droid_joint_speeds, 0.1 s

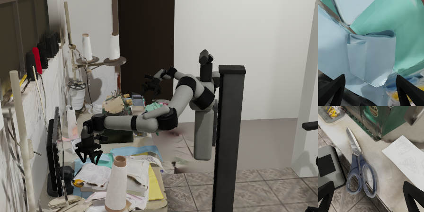R joints 34 70 65 -107 37 17 -96, 405 -429 125, 33 69 -65, 90 -43 0, 89. L joints -43 62 -32 -87 -20 -21 -85, 531 363 60, -1 1 -100, -89 45 1, 67. Torso joints 528. Base. Camera 20 1675 834, 14 -93 -34, -99 -15 0

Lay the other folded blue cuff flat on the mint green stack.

[0.00, 0.00, 0.00, 0.00, 0.00, 0.00, 0.00, 0.01, 0.03, -0.03, 0.00, 0.02, -0.08, 0.00, 0.09, 0.01, 0.000, 0.000, 0.000, 0.00]
